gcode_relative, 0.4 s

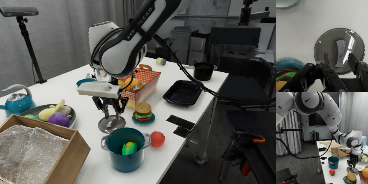R 660 -142 40, -2 1 -100, 99 -15 -2, 43. Camera 482 397 459, 12 -87 -48, -99 -13 -2

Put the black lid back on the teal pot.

G91 G1 X-0.2 Y-0.3 Z-8.1 A0.0 B0.0 C0.0 S42.5
